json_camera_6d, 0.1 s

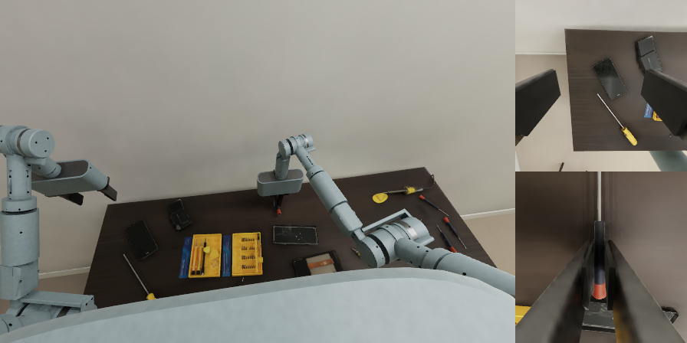R 76 121 960, -1 61 79, 99 -11 9, 10. L -469 75 714, -2 44 90, 99 -12 8, 88. Base. Head -9 52. Camera 864, 0 -62 -79
{"right": {"position": [0.076, 0.121, 0.960], "rotation": [-0.140, -0.782, 0.608, 0.990, -0.106, 0.093], "gripper": 0.010}, "left": {"position": [-0.469, 0.075, 0.714], "rotation": [-0.142, -0.892, 0.429, 0.990, -0.120, 0.079], "gripper": 0.088}, "base": [0.000, 0.000, 0.000], "head": [-0.156, 0.904]}

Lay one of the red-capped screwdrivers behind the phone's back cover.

{"right": {"position": [0.076, 0.121, 0.960], "rotation": [-0.140, -0.782, 0.608, 0.990, -0.106, 0.093], "gripper": 0.000}, "left": {"position": [-0.469, 0.075, 0.714], "rotation": [-0.142, -0.892, 0.430, 0.990, -0.120, 0.078], "gripper": 0.087}, "base": [0.000, 0.000, 0.000], "head": [-0.153, 0.902]}
